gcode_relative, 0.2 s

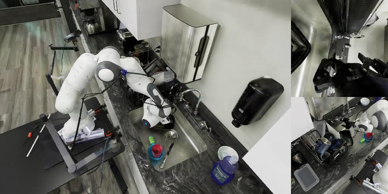R 657 -199 237, 93 28 -22, 20 11 97, 88. Camera 8 -813 1172, 37 59 -71, 85 -53 0

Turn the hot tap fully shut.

M2
